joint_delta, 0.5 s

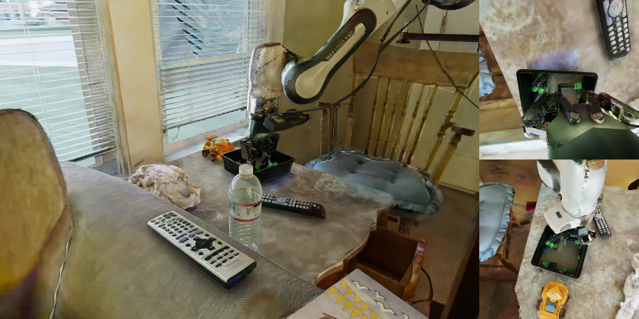R joints -34 72 38 -88 -62 139 49, 662 4 43, 2 0 -100, 26 97 1, 50. Camera 222 786 449, 50 -77 -40, -83 -55 2

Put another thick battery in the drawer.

R468436528441527467492460
